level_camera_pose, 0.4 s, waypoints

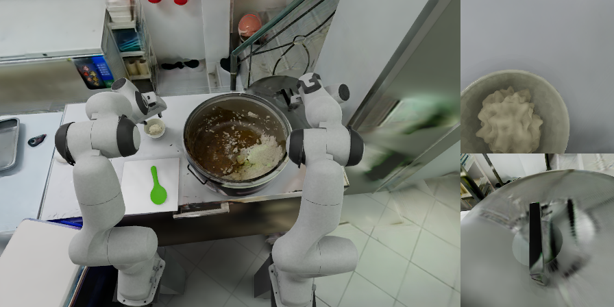R 387 1048 913, -32 80 51, 95 25 20, 39. L -364 1094 829, 25 96 11, 89 -27 36, 70. Camera 1478, 2 86 50, 100 -2 0
R597762478468580551595525520039 L409773457525596511589473536070

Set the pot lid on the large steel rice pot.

R597762478468580551595525520041 L402758442525596510590473536078
